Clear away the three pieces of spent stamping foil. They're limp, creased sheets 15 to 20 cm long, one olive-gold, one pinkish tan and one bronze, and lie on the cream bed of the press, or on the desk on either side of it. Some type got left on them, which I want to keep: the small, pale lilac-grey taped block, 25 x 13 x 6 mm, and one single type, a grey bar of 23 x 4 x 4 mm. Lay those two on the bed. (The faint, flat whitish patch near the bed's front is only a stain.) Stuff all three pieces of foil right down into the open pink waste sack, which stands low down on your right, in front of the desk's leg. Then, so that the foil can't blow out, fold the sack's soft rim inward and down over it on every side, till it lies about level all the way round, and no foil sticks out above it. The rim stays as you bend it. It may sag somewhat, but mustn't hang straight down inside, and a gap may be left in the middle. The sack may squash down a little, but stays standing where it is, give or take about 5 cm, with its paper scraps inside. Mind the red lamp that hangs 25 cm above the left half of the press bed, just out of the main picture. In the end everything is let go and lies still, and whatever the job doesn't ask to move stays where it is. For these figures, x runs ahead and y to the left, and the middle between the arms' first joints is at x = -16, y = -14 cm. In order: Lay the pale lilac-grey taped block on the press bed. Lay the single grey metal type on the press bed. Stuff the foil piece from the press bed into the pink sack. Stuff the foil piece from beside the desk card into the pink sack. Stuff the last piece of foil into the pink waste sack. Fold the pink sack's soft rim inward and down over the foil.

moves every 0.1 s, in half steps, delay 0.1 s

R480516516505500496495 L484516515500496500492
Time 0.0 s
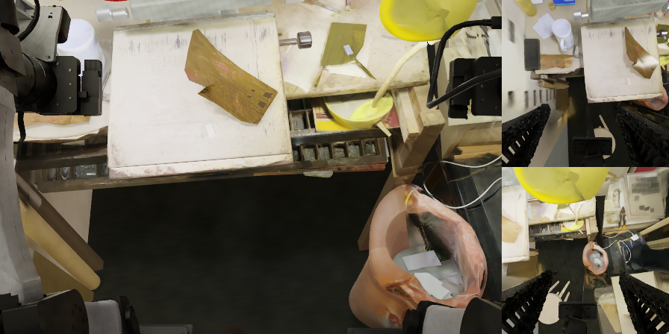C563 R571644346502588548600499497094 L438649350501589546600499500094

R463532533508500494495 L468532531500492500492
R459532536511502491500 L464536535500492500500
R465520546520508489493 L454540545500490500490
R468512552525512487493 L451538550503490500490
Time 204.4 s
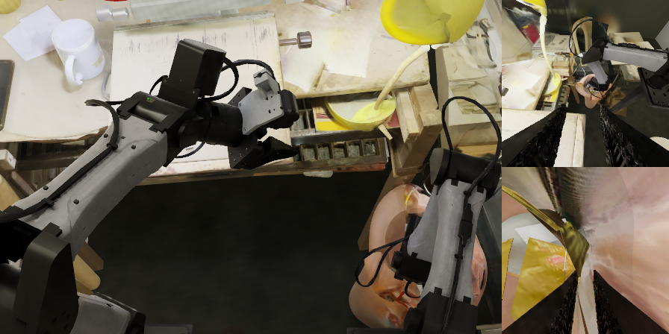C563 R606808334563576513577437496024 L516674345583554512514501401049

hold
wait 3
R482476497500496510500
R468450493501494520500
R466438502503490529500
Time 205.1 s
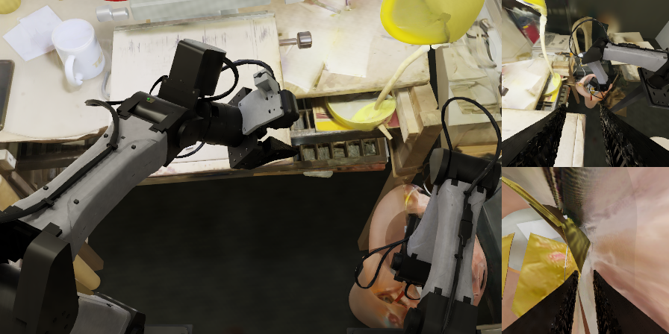C563 R604807331561578510579439498024 L516674345583554512514501401049

R478434539510486531500
R486446558512482537500
R482454548506476542500
R477460535500472547500
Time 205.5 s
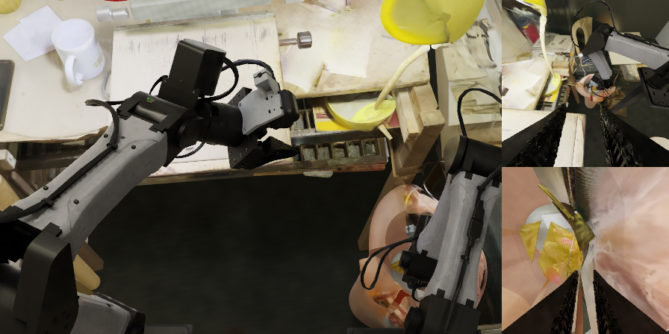C563 R600798330549586513587451503024 L516674345583554512514501401049

R470462527496470549500
R466462525498468551500
R464460522496466552500
R467470517497474541500
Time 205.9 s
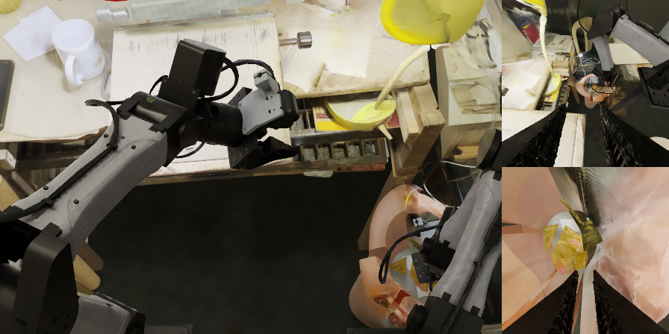C563 R598793331529595515594469514024 L516674345583554512514501401049

R473480514499482527500
R477488513501488517500
R485488517503492513500
R492486522505496509500
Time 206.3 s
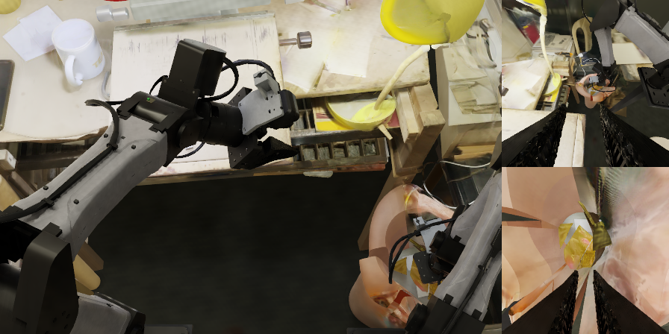C563 R595791330516598514596481522024 L516674345583554512514501401049

R495486522504496507500
R502486524505498503500
R506488523507498502500
R504494515
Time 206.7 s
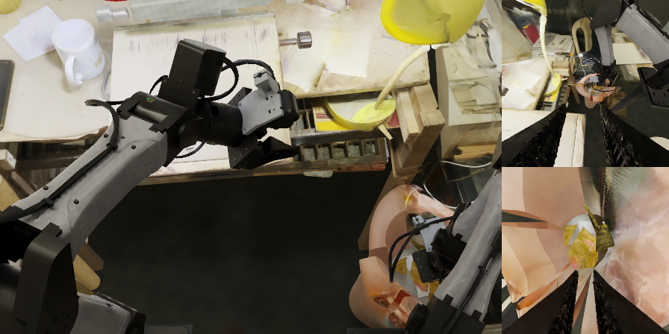C563 R594790331513598515596484523024 L516674345583554512514501401049

R502498506
hold
R504500502
R505498503
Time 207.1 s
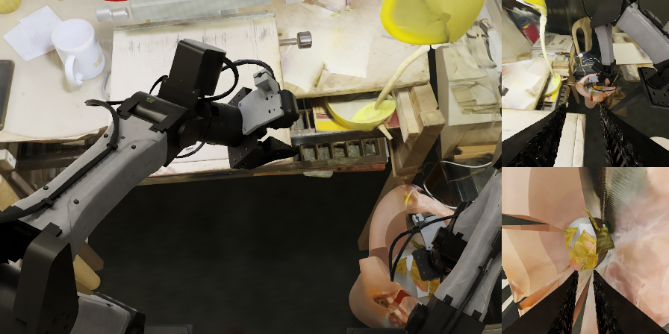C563 R593789332511598516596485524024 L516674345583554512514501401049

R505498503
R505498503
R503500503
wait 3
R485490523508490504483
R469478544515478509483
R451470563521468514492
R437468572525462518500
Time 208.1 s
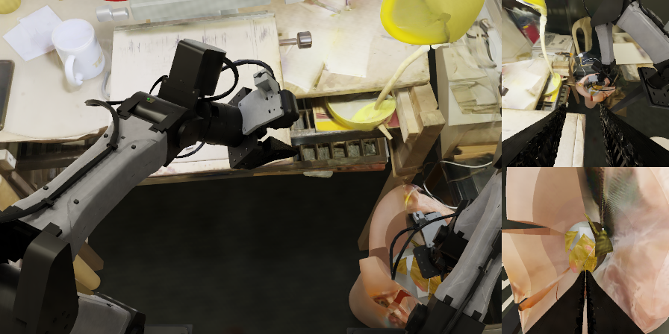C563 R593787335509598520595485527004 L516674345583554512514501401049

R427476572526458520500
R422484566526458523500
R423494570526456523500
R426498581531456522500
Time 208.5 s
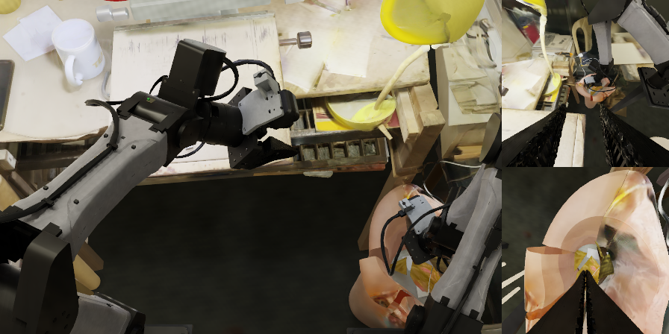C563 R583784345496595532590490543004 L516674345583554512514501401049

R424504580531456522500
R416514568526456523500
R431520533515468519500
R441536517511474517500
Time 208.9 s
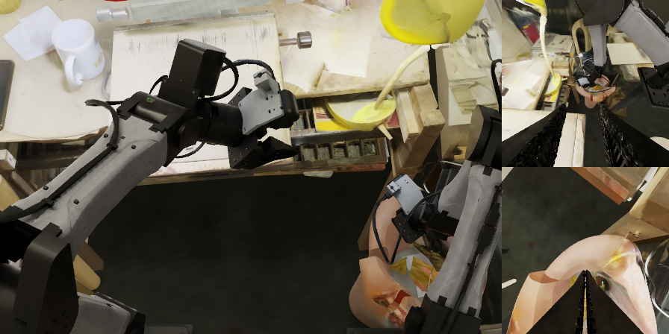C563 R576782359481588544580488558004 L516674345583554512514501401049

R449550510510476515500
R458574506507480512500
R466586497505486509500
R490570475504490507500
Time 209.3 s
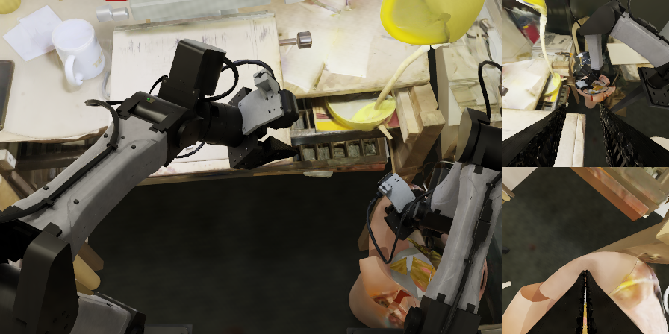C563 R572788363472585546575490565004 L516674345583554512514501401049

R514552457501494504500
R526550440
R534550441
R523564443498494504500
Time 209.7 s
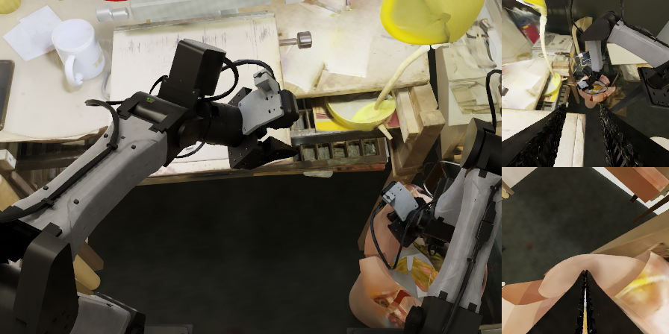C563 R576794361472583548575488565004 L516674345583554512514501401049

R511574444497492505500
R503580446495492507500
R494582445494492508500
R481562451493492511500
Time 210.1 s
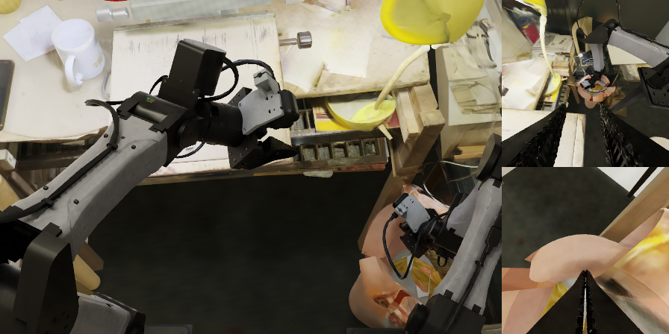C563 R584802358474583549574485565004 L516674345583554512514501401049

R472542456493494511500
R468500461493496511500
R474470465493498511500
R478454474494514515500
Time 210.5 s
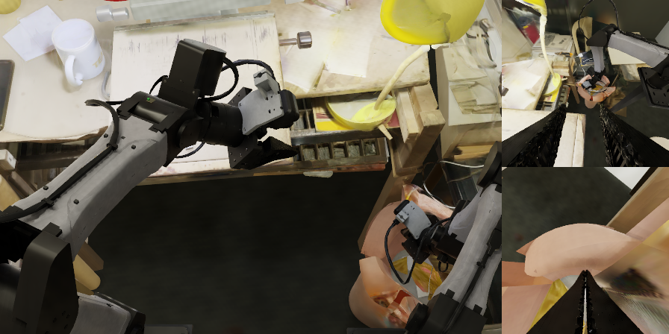C563 R584805355473583548573486566004 L516674345583554512514501401049

R490440490498528517500
R500440510501542517500
R505440516502550519500
R509440521504554517500
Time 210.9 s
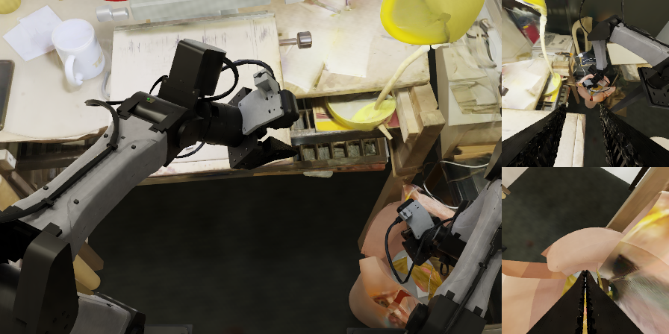C563 R583797353473584548581493558004 L516674345583554512514501401049

R513440525504554517500
R517440527504556515500
R521442529503558513500
R521446532503558513500
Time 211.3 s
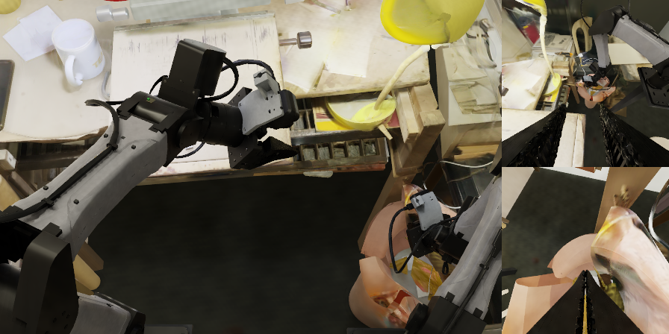C563 R584788355479582554594501535004 L516674345583554512514501401049

R521452535503556513500
R527458540503558513500
R531464542503558513500
R533472543503556510500
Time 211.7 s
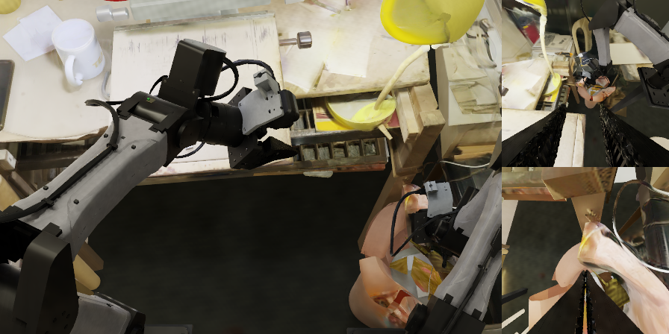C563 R587781360488581557599508509004 L516674345583554512514501401049

R530480540502550509500
R528486534504544507500
R525486531505532503500
R526484535506526501500
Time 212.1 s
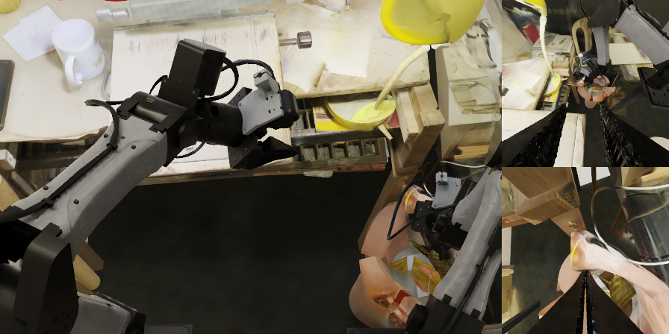C563 R590780364495582557598515488004 L516674345583554512514501401049

R523484535507524499500
R522484536507522499500
R519486533506522501500
R521486532504522499500
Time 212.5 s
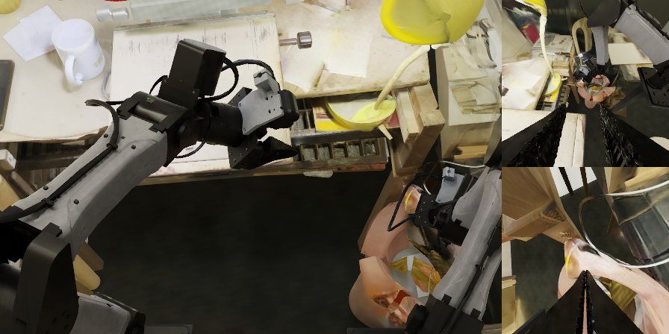C563 R593779367499582558596517478004 L516674345583554512514501401049

R520486530503522500500
R515488524503516500500
R510492518502512499500
R506494511502508499500
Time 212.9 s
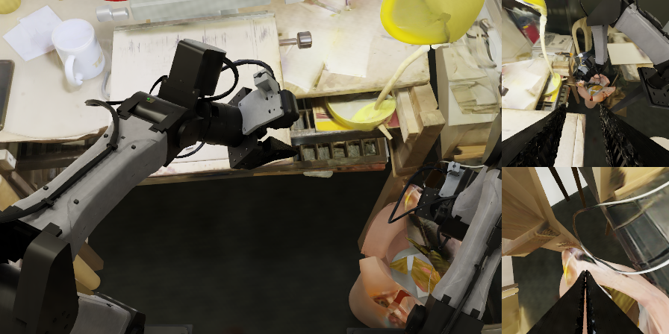C563 R595778370502581559594518471004 L516674345583554512514501401049

R505496509500506497500
R503496510
R503494510
R503494510
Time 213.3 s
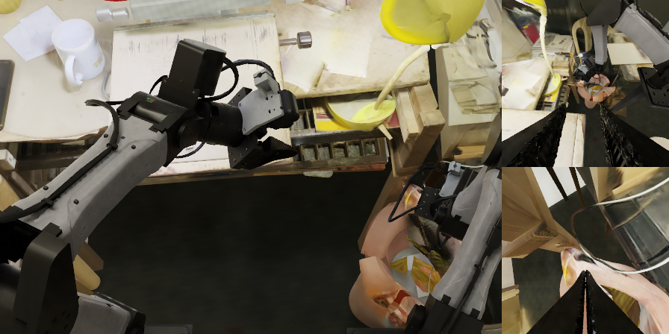C563 R595778370503581558593518469004 L516674345583554512514501401049

R505494509
R505496506
R504496505
R501498504
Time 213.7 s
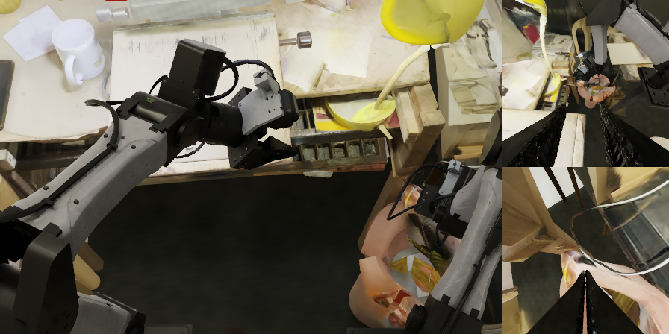C563 R595778371505581558593518468004 L516674345583554512514501401049

R500498503
R500498503
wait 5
R505518506503506500500
R510538512503510503500
R508560509503510503500
R497586487495508504500
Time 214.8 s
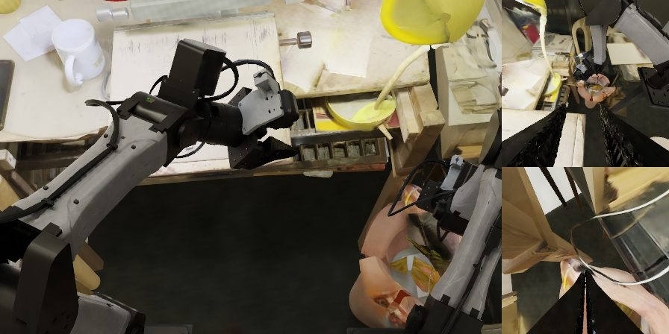C563 R598777375507579561593518467004 L516674345583554512514501401049

R476584442489504506500
R466566417491504505500
R464560408491502505500
R461574398489502506500
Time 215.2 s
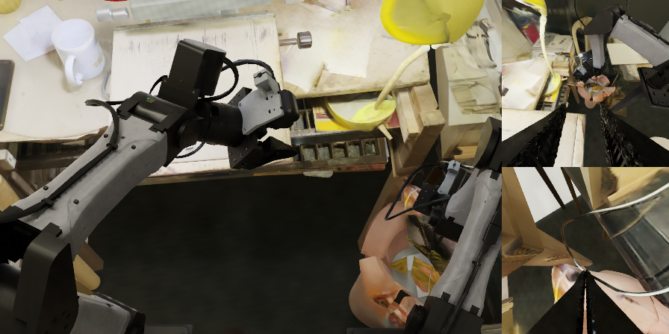C563 R597783374508577563592518466003 L516674345583554512514501401049

R461594398488502507500
R458608398484502508500
R465606413485502507500
R477594434491502505500
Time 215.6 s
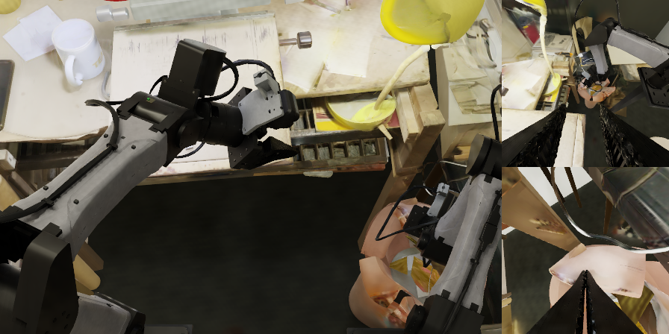C563 R592793364507579561592519465003 L516674345583554512514501401049

R491562464
R494538471
R496492467496502498500
R498460463492502496500
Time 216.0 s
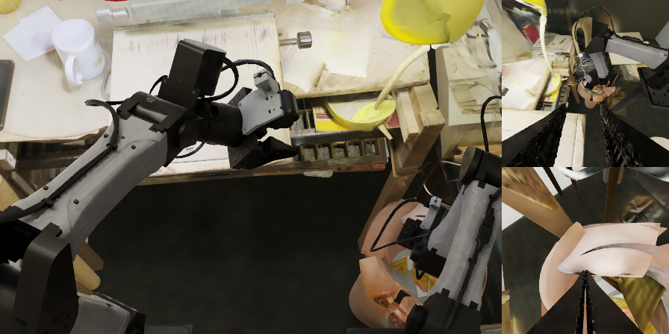C563 R591800361507580560592519465003 L516674345583554512514501401049

R510434458482504484500
R527416470474504472500
R541416474468504461500
R535428461457502460500
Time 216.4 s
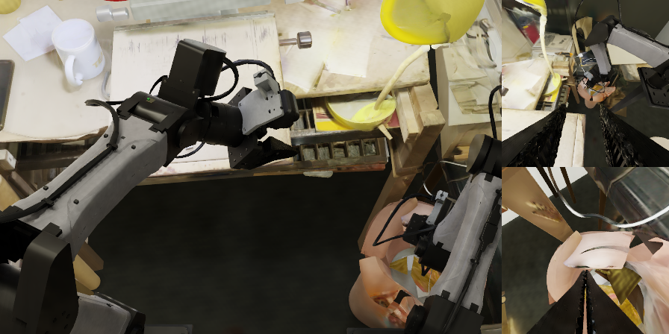C563 R594787360515581557592510462003 L516674345583554512514501401049

R535452432448504462500
R540468416441506463500
R555488403440506461500
R564498398437506461500
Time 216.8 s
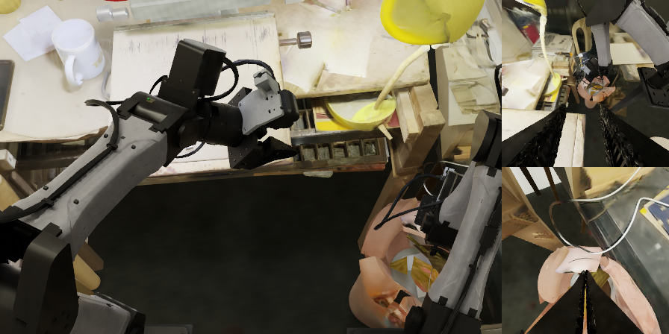C563 R601774360534582546590486460003 L516674345583554512514501401049

R573508394437506461500
R579510397440506461500
R565508418453504471500
R554522433461504475500
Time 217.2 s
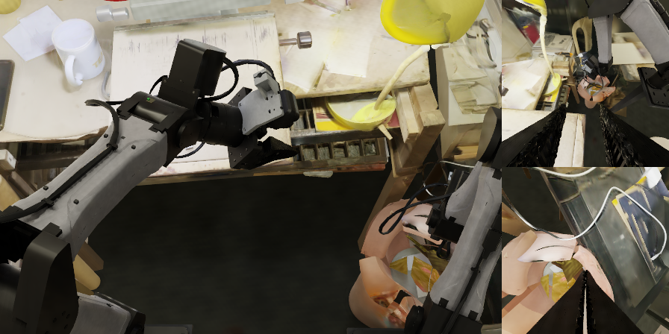C563 R611773351550582527584461464003 L516674345583554512514501401049

R544538441464502478500
R530570445470502486500
R512600439472502494500
R485600437477502498500
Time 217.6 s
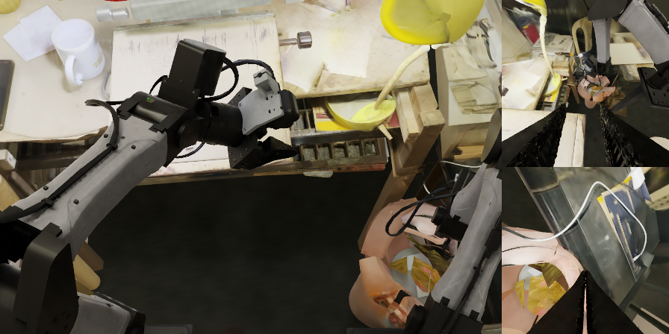C563 R618777349559578520579449467003 L516674345583554512514501401049

R469584446483502498500
R459574453487502497500
R451578460490504498500
R456588459492504499500
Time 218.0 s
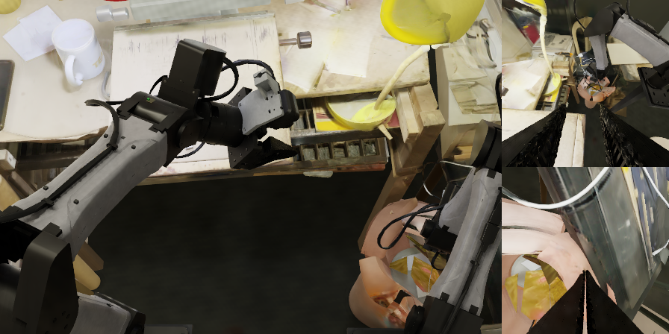C563 R614788345559579516580447471003 L516674345583554512514501401049

R466594453492508499500
R482600453493508498500
R493604454493508498500
R496582454492506499500
